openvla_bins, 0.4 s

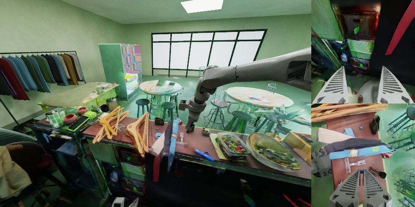R 215 160 741, -7 73 68, 38 -61 70, 10. L -175 593 661, 0 24 97, 100 1 0, 119. Base. Camera 597, 0 -89 -46

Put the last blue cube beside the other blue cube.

50 115 167 147 117 127 0 128 128 128 128 128 128 253 128 128 128
